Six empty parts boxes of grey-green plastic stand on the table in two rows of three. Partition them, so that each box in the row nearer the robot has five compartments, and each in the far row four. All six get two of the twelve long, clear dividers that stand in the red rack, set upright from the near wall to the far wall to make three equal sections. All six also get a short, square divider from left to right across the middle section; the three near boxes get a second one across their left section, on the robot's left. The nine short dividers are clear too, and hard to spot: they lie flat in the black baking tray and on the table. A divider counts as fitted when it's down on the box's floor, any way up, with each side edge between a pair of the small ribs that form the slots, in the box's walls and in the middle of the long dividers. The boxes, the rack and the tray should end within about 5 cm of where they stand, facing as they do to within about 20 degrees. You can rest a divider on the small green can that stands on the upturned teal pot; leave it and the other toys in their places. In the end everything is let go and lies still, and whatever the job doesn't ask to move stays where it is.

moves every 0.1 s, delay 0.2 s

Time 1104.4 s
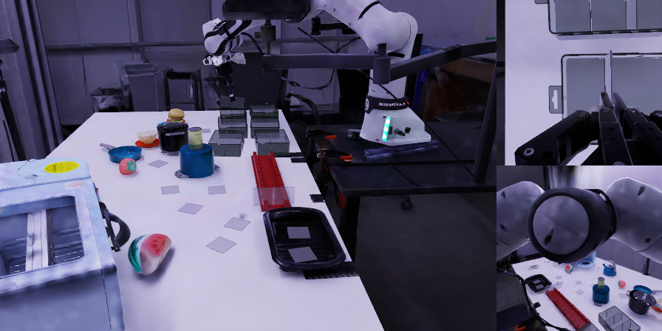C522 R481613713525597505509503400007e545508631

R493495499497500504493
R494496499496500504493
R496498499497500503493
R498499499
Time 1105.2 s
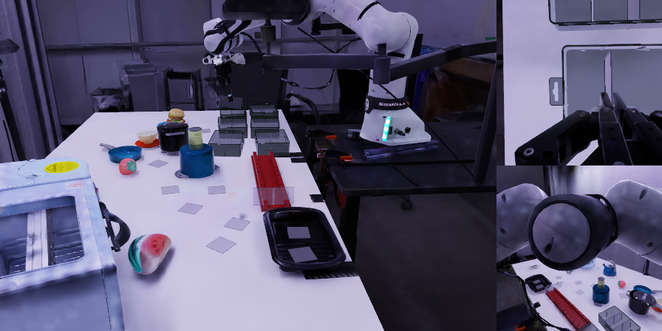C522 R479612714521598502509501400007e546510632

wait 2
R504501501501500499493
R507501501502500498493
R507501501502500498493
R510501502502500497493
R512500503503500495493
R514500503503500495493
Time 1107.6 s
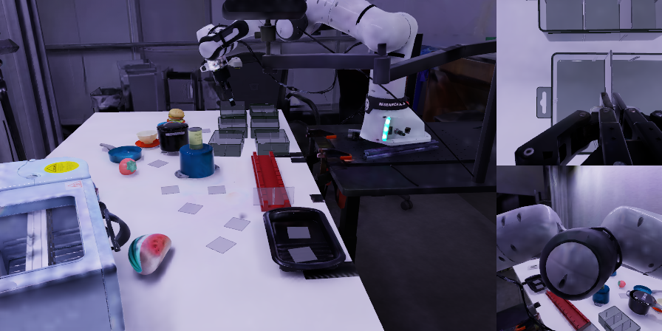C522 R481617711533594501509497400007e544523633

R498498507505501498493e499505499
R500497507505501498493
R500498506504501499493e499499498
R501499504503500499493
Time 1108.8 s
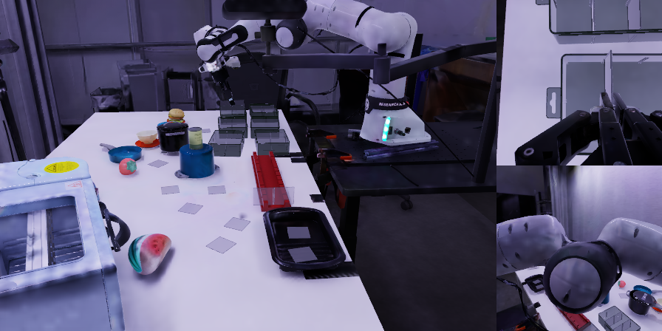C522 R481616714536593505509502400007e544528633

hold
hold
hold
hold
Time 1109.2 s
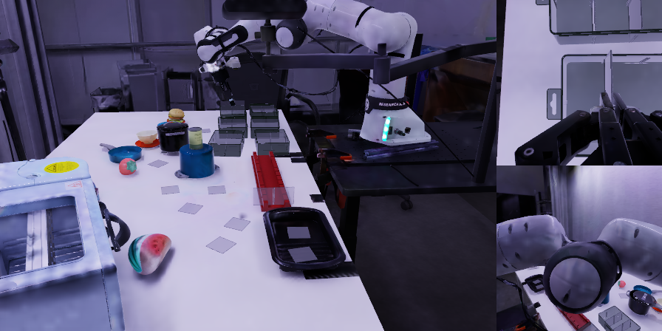C522 R481617714536593506508503400007e544528633

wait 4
R500501499
R500504499
R500505499
R499505499
R499506499
R499506499
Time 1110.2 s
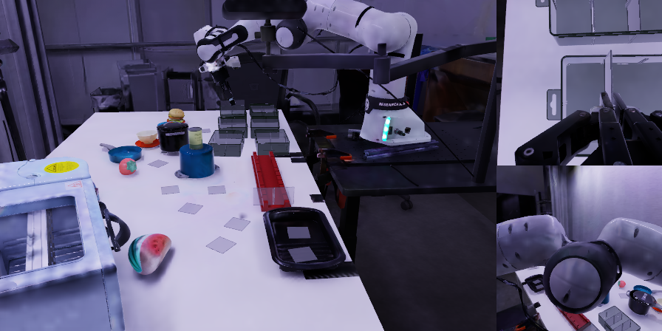C522 R481616714537593505508503400007e544528633

R499506499
R499506499
R498505500
R498504500
R498502500
hold
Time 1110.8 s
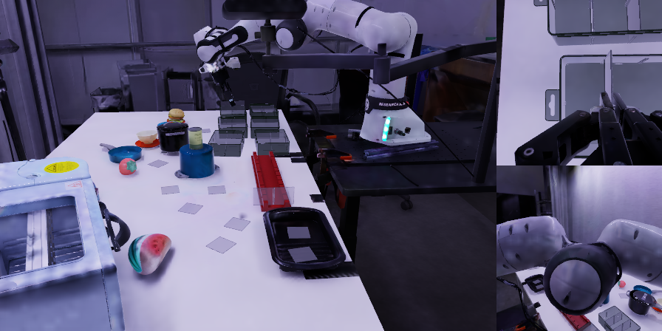C522 R481617714537593505508502400007e544529633

hold
hold
hold
hold
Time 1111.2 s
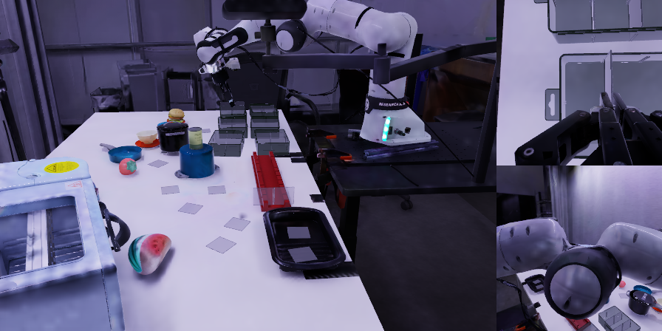C522 R481618714537593506508503400007e544531633

hold
R499504499
R498506500499500501493
R497509501e502509501
R497510502500499502493e502509501
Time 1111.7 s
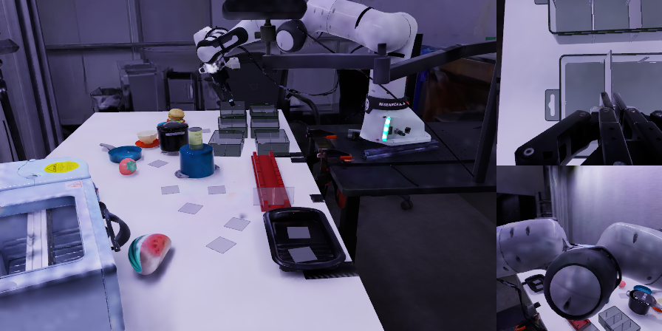C522 R481618714537593505508503400007e544531633

R497510502e502512501
R498510503e502514501
R497509503
R497507503
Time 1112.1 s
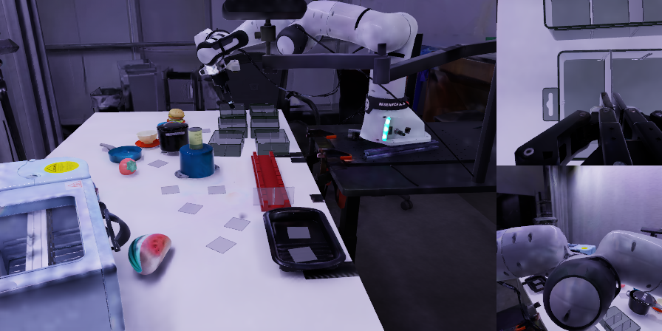C522 R480620714535593504507502400007e545535634

R499508504
R500508504
R501509503501499499493
R500507504
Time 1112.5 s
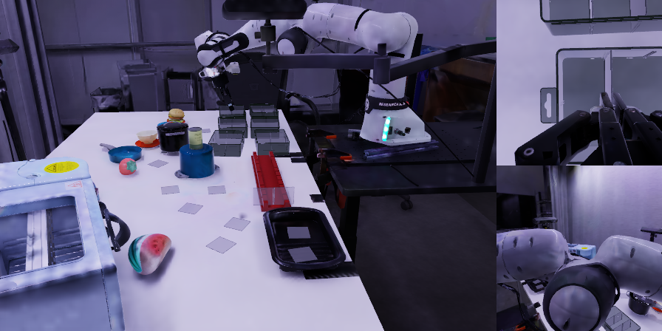C522 R480623713535594504507501400007e545538634

R500505504
R499503504
R499503504
R499503503
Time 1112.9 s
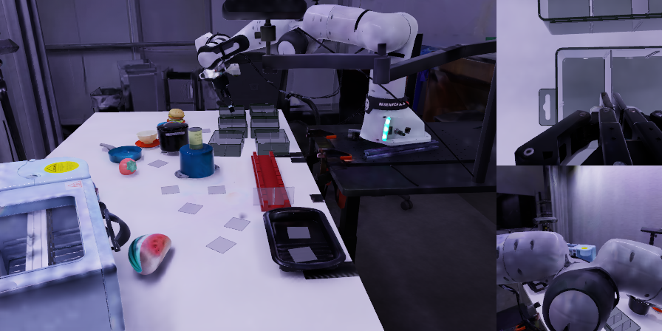C522 R480624713535594504507501400008e546539634

R500503503
R500503503
R500503503
R500503503
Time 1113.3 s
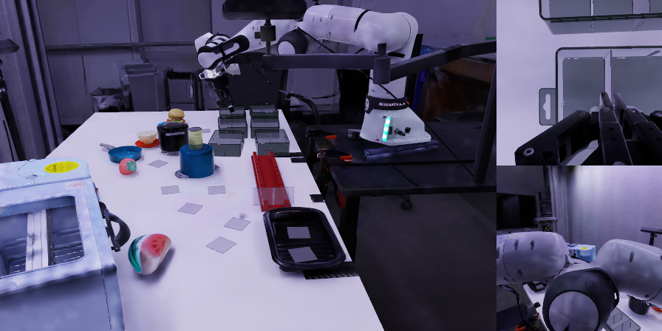C522 R480624713535594504508502400008e546540634

R500503502
R500503502501500500515
R500503502501500500515
R500503502501500500515
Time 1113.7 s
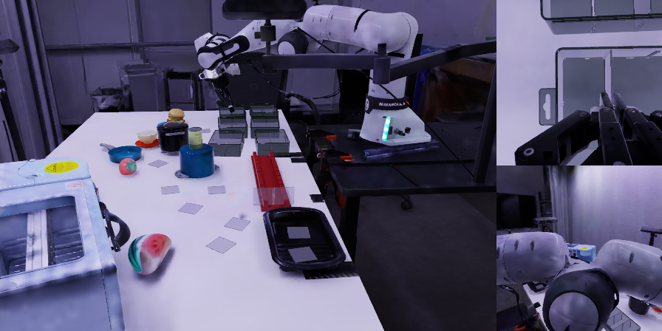C522 R480624714535594505508502400008e546540634

R500500501500500500506
R499496500
R498493500
R498493500
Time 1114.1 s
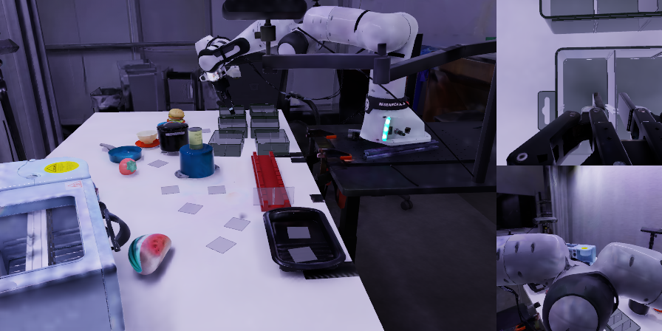C522 R481627714535593506508503400022e546541634

R499495499
R501496499
R501497498
R502498498
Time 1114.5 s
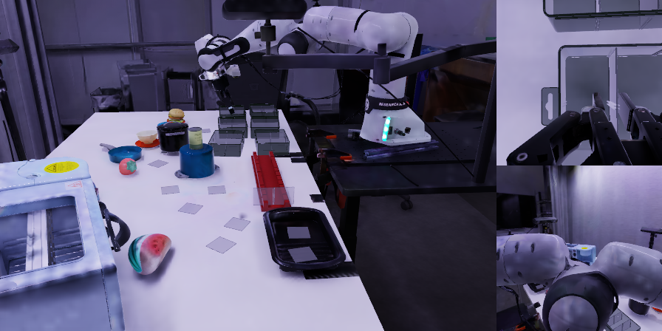C522 R480626715534594506509503400022e546541634

R502491498
R502484498
R502475498
R503468497e491444495
R505467486e488415487
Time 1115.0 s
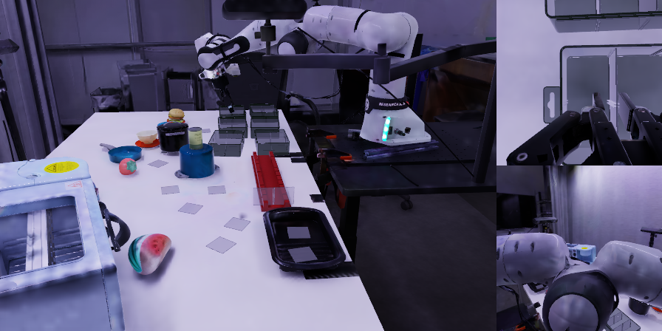C522 R480623715534594506508504400022e546539634

R507475483e489418486
R510475469e490407478
R515483448
R519490430
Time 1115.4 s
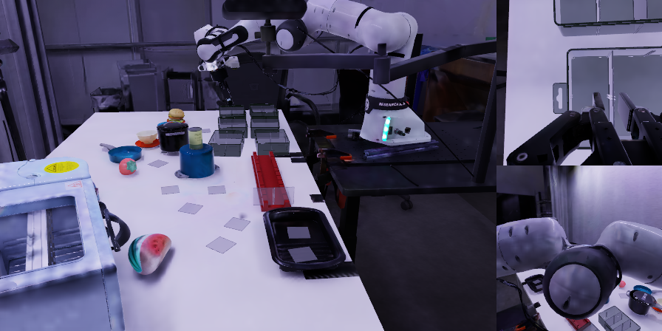C522 R478616715533594506508504400022e544527632

R528498409498501496500
R545510392496501494500
R561524381494502491500
R574534376493502490500
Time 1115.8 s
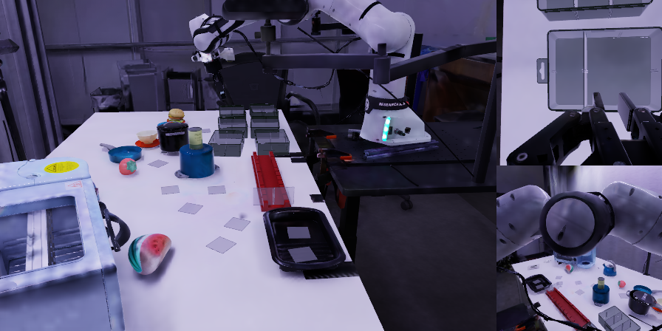C522 R470605703527596511509509401022e541506624

R579537375493502490500
R576532378494501491500
R565520385496501494500
R546504394
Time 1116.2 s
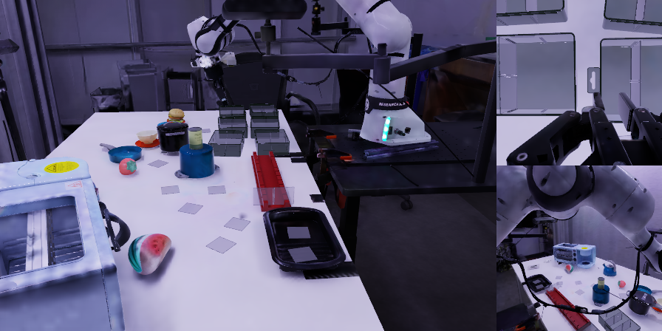C522 R477609672532595507508504400022e543487610

R534493400
R529489404
R527490406
R527492408
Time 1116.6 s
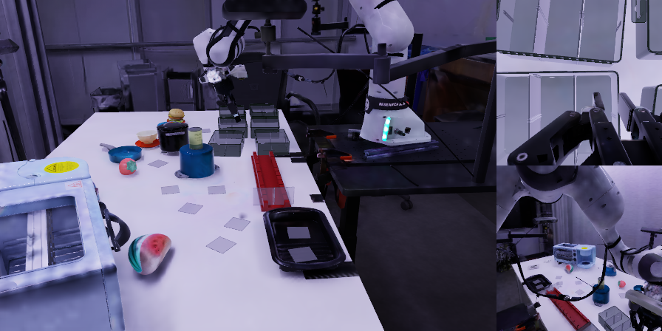C522 R489614640537593503507501400022e547476599

R526494409
R525495409
R524495409
R522495409
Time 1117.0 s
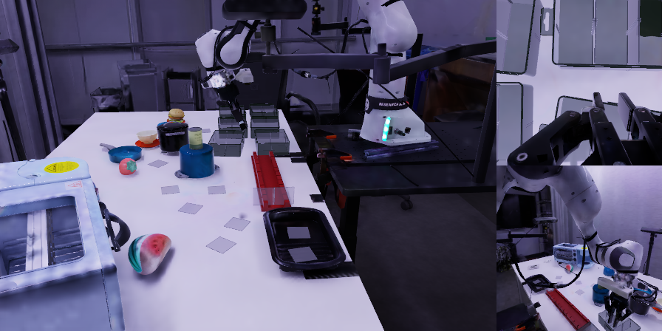C522 R494613611537593504508501400022e552468589

R521495409499502502500
R521496409499503502500
R520496410499503502500
R520497411499502501500
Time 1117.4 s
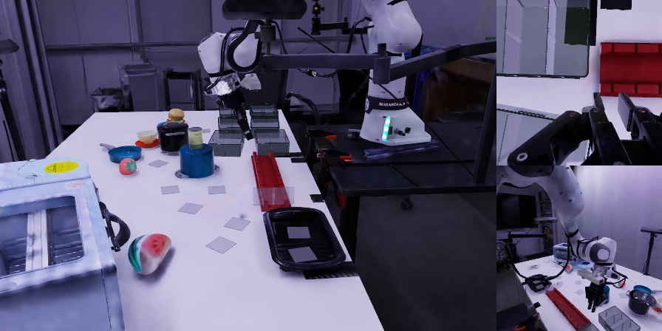C522 R499613583537593505508502400022e556465581

R519497411
R519497410
R518498410499503501500
R516498410499503501500
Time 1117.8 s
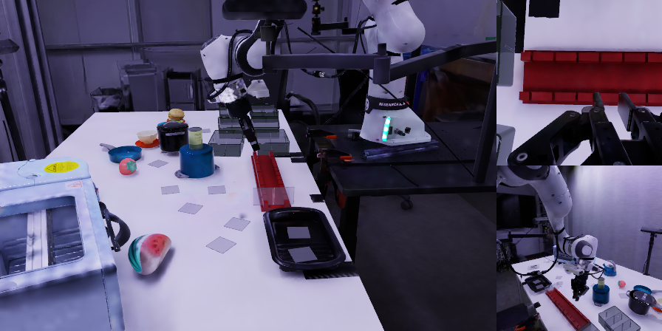C522 R504612555537593505508502400022e558464573

R513499412499503501500
R511501415
R509504421
R508507427
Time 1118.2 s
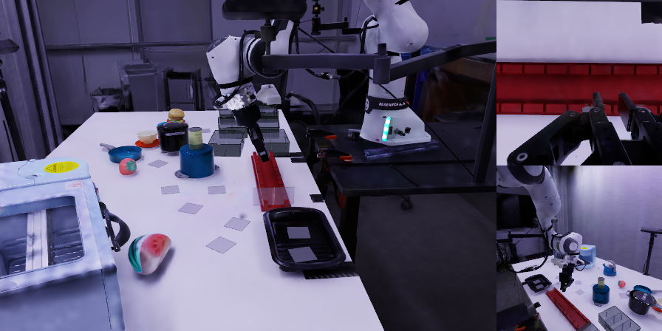C522 R510611528535593504507502400022e559464565

R507508436
R506508442
R505510453499502498500
R504512461500502497500
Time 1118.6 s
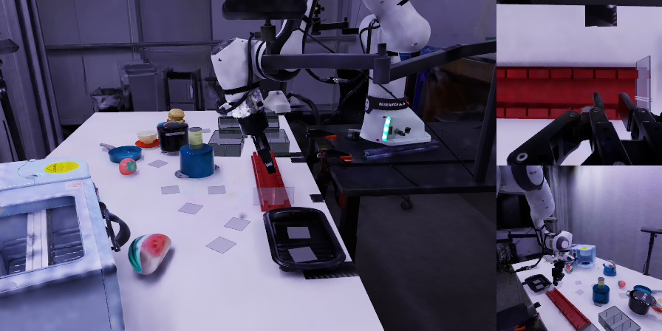C522 R513611507534594504507501400022e559467559

R503511475500502497500
R501509485500502497500
R501506492500502497500
R501503494
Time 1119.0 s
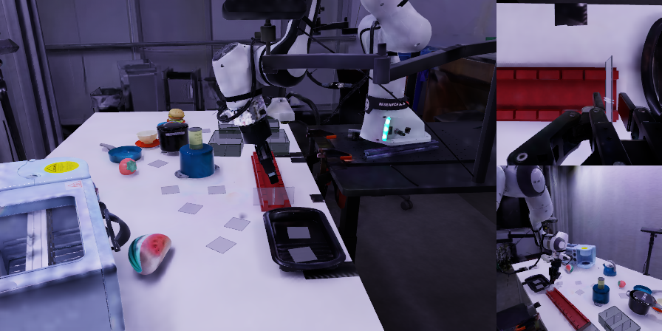C522 R514613497534594503507501400022e557470554

R502502495
R502502496
R502502496
R502502497
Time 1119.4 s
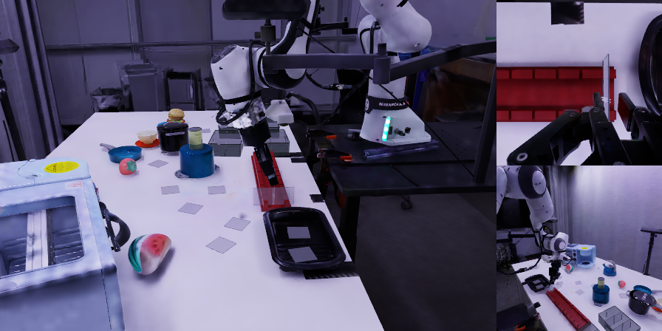C522 R514613497534594503506501400022e556471554

R501501498
hold
hold
hold
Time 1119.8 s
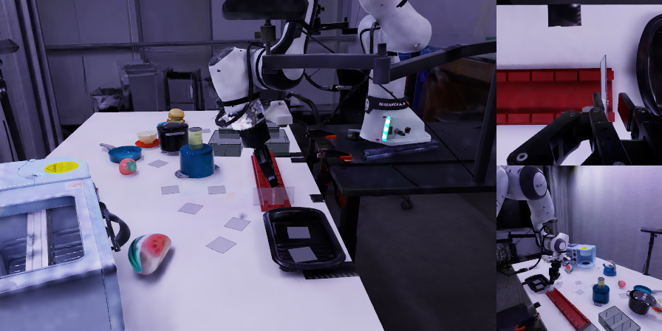C522 R514614496536593503505501400022e555472553

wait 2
R499502500
R498505499499499501500
R497506499
R497509499
R497511499
R497512499
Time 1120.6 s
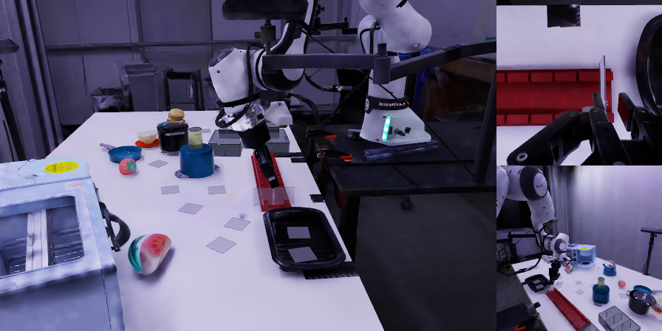C522 R514614496536593503505501400022e555472553

R497513499
R497513500
R496513500
R497513500
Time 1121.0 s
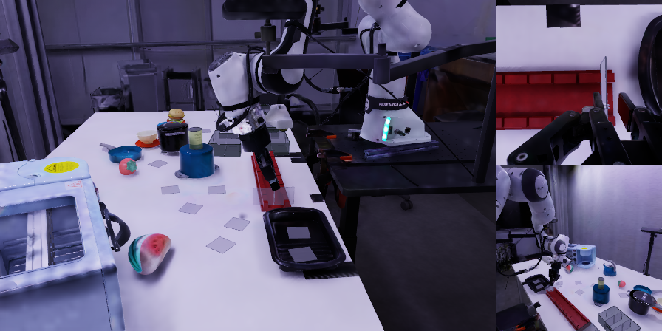C522 R515617496537593503505501400022e554473553

R497513501
R497513501499499502500
R496511501
R495508501
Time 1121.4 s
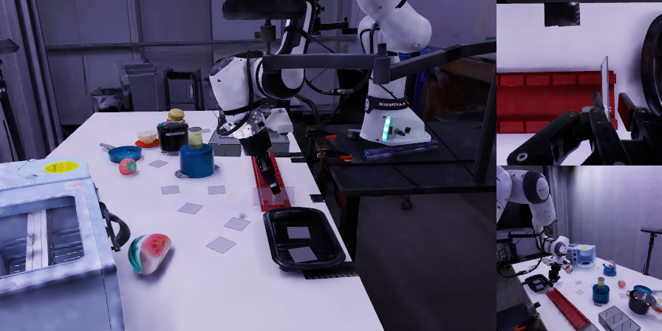C522 R515619496538593503504501400022e553475552

R494506501
R494504501499498503500
R494504501499498503500
R494504501499498503500
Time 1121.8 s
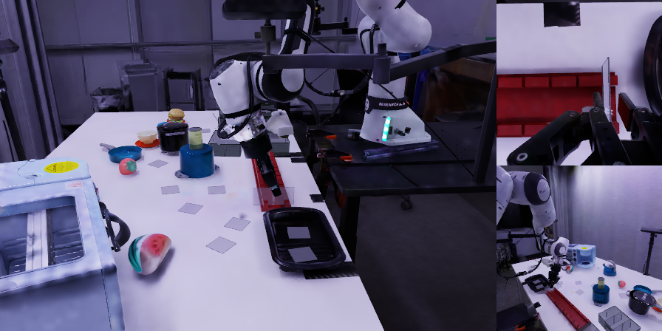C522 R516621496538592503504501400022e552476552

R495504502
R497503503
R498503503
R499501503
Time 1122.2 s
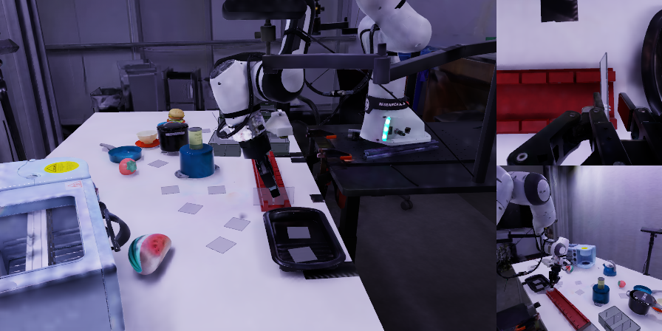C522 R515621495537593502504500400022e552476552

R500500502
hold
hold
hold
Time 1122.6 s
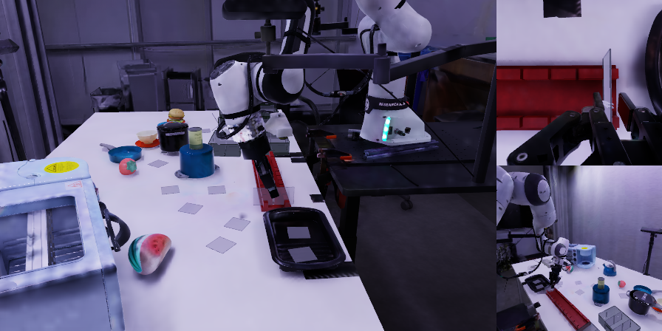C522 R514622496536593502506500400022e552476552

hold
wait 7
R501499501500501500478
R501499501500501500478
R500499501500501500481
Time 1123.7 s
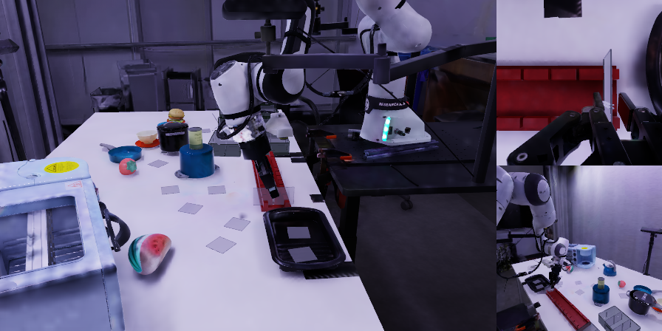C522 R514622496536593503506500400021e552476552

R500498500500500500490
R500498500500500500493
R500498500500500500493
R501499500500500500493
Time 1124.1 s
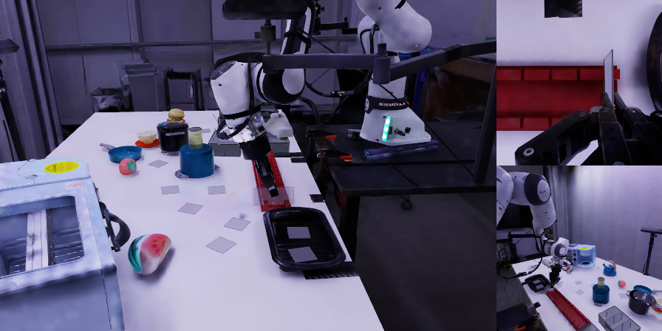C522 R514622496536593503506500400008e552476552

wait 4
R500495500
R500490500
R500483500
R501478500
R501474510
R501473521
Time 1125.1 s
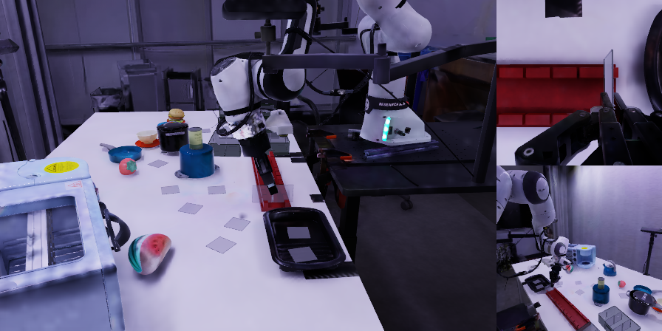C522 R514620496534594502506500400008e553474552

R498478539
R495483554
R492487570500500498493
R491488580
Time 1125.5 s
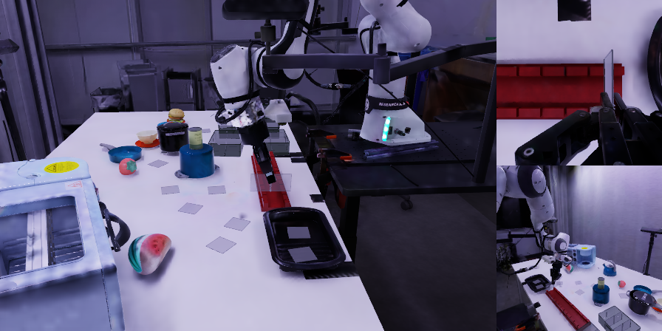C522 R512613501533594503506501400008e556470556

R491488586500499500493
R490487589
R489487590499498502493
R488488589499498502493
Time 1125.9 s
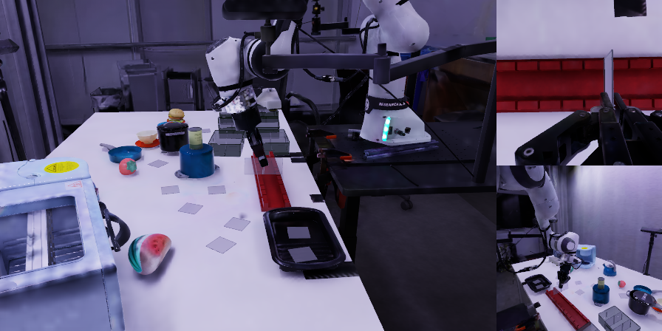C522 R508611525534594503504501400008e559465564

R487490589499497503493
R486491588499497503493
R485493588499497503493
R484494587499498503493
